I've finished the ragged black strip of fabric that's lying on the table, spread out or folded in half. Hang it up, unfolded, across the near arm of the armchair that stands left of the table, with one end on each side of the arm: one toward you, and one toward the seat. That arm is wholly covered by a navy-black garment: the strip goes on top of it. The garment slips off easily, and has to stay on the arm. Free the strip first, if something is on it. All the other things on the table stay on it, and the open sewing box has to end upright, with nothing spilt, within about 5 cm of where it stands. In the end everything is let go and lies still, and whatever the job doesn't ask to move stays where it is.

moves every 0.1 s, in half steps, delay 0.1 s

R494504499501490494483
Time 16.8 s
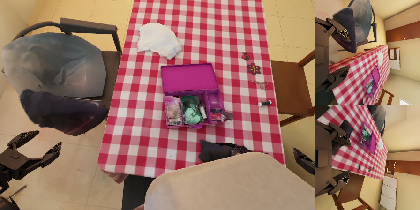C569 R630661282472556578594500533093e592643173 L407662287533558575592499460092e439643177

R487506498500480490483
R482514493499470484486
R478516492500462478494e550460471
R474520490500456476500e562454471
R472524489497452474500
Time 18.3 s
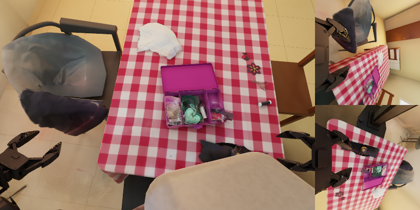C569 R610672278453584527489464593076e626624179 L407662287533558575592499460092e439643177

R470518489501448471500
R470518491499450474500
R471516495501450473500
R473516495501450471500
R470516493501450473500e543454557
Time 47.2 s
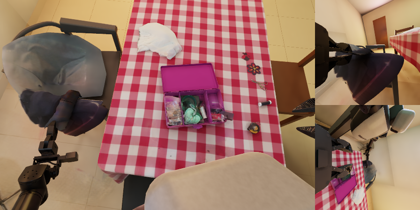C569 R589610286409541507513513598045e646600199 L371719315484527595485594471006e409637204

hold
hold
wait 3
L500500500500500500539
L500500500500500500539
L498500500500500500532
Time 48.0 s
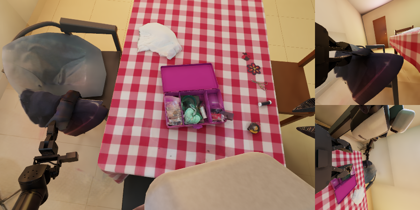C569 R589609286409541507513513598045e646600199 L372719315484527595485594471030e409637204

L498498500500500500515
L500500500498500500505
hold
hold
hold
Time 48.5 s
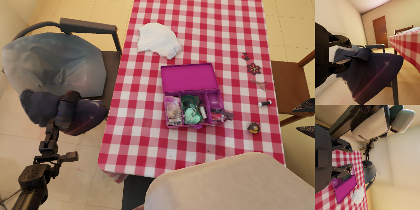C569 R589609286409541507513513598045e646600199 L372719316484527595485594470044e409636203

hold
L502492475
L508486452
L512478433
L513466426
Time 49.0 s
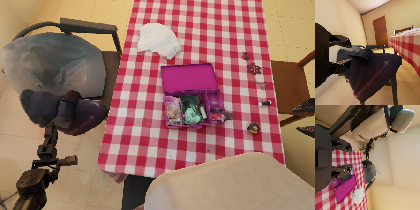C569 R589609286409541507513513598045e646600199 L373716308484527595485594470044e408632196

L511442435
L510426445
L509412460
L506408466
L504422477
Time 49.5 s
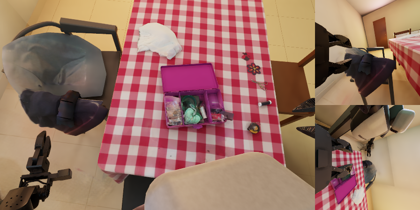C569 R589609286409541507513513598045e646600199 L375700296484528595485594470044e405619180

L503440481
L500470490
L499490496
hold
hold
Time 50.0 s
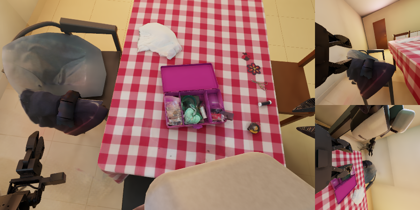C569 R589609286409541507513513598045e646600199 L375690293484527595484594470044e404610174

hold
hold
hold
hold
hold
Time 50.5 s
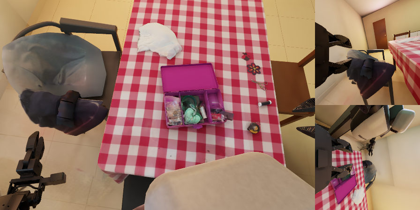C569 R589609286409541507513513598045e646600199 L375690293484528595485594470044e404610174

hold
hold
hold
hold
hold
